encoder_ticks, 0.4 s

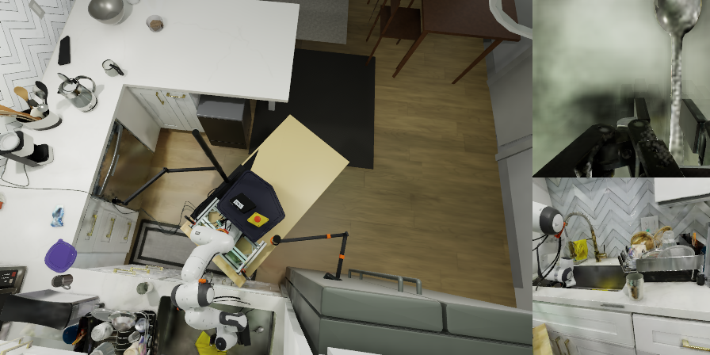R joints 25 45 27 -119 -7 163 89, 302 508 -206, -20 24 -95, 61 79 7, 29. Camera -145 292 1781, -21 -19 -96, -68 74 0
2336,2558,2357,696,1968,3908,3065,29

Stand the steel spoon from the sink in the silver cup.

2365,2595,2331,733,1956,3928,3070,30
